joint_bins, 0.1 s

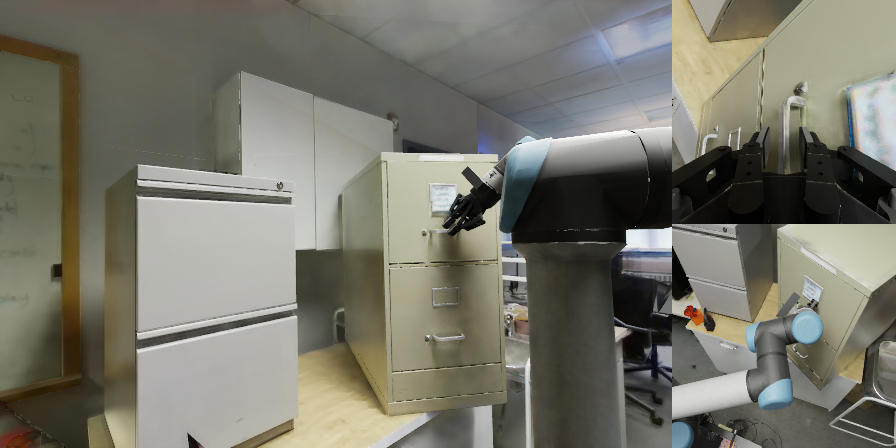R joints -241 -86 72 -90 -44 -128, 540 -322 549, 71 21 -67, 69 -36 62, 28. Camera -27 518 539, 80 -59 3, -59 -80 -2

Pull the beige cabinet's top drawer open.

128 128 128 127 128 128 82
